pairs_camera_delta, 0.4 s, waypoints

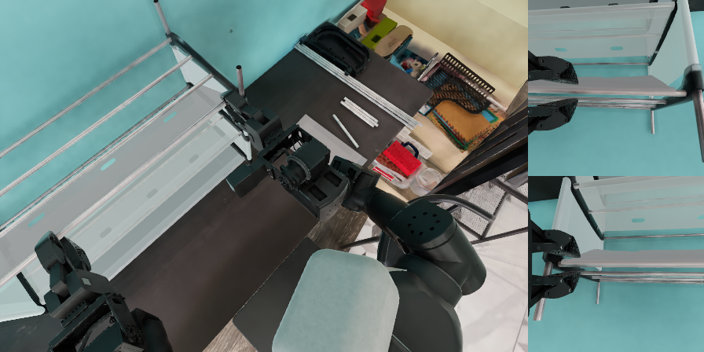R -87 -170 611, -64 -59 49, -18 -50 -85, 23. L -390 117 505, -68 -55 48, -19 -50 -84, 23. Camera 996, 0 -34 -94

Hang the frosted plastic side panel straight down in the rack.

R: rotation rx=-0.1 ry=+0.0 rz=-0.1 grip=+10 | L: position x=+0 y=+0 z=+0 rotation rx=+0.0 ry=+0.0 rz=+0.0 grip=+10
